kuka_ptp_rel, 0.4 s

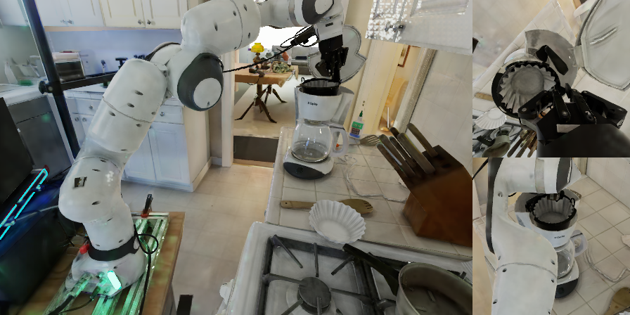R joints 17 33 24 -48 -17 103 95, 688 388 338, 36 20 -91, 78 48 41, 24. Camera 330 -486 492, 1 88 -48, 100 -1 1

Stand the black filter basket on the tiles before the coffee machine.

PTP_REL {A1 -0.22, A2 -0.18, A3 0.25, A4 -0.48, A5 -0.11, A6 0.37, A7 0.15}
GRIP(0.2)
